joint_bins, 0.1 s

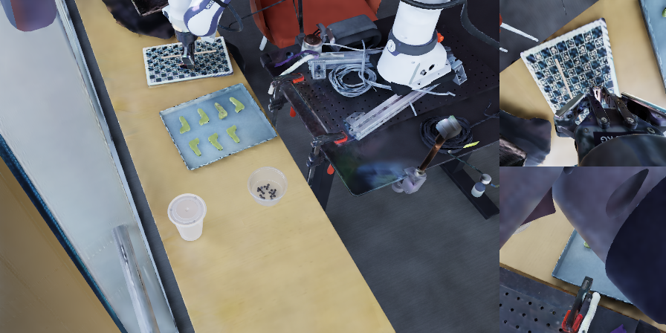R joints -36 61 0 -85 -1 147 -8, 550 -408 36, 0 0 -100, 47 88 0, 27. Camera 849 869 1241, -22 -54 -82, -93 38 0

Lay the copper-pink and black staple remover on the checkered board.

128 128 128 128 128 128 128 0
